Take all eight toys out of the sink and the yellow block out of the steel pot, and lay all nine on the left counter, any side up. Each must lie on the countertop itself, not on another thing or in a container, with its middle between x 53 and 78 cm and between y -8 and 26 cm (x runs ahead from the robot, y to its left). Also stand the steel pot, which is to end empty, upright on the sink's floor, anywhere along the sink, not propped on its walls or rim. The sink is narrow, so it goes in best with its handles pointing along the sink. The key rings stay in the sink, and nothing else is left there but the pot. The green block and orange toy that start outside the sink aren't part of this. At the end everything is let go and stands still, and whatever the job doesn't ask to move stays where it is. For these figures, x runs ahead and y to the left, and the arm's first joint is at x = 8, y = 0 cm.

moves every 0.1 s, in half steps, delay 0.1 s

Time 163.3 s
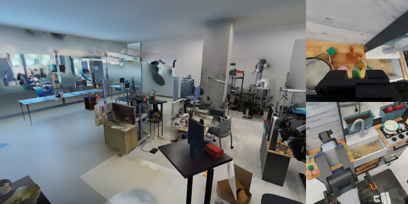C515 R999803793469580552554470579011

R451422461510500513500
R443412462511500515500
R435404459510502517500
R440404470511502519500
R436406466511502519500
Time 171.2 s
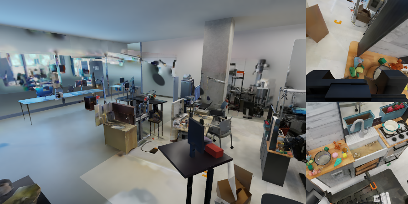C515 R992802741451572549544472585050

R544424557483498506500
R539456552487498501500
R544470552487496500500
R542472549487492501500
R546466552486490502500
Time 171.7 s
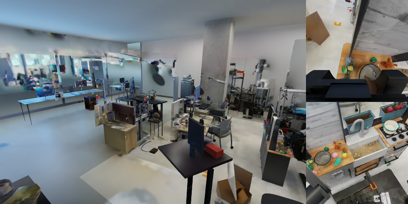C515 R999797752452576544546479586050

R532458547489490505500
R534458555487492506500
R538462555487490506500
R545470559485490505500
R537470547488492503500
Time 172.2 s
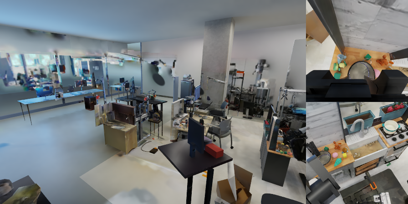C515 R999797764452580537546487588050

R538472549488492503500
R540474548487490506500
R547476553485488505500
R539472546489490505500
R540472550489490505500
